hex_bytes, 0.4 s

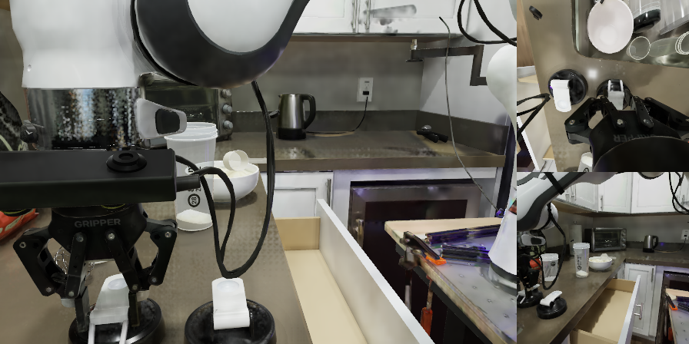R -145 226 314, 0 100 0, -98 0 -18, 44. Camera 270, 0 25 97, 100 0 0

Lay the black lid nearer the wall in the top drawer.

7FE8054F0800800800F55
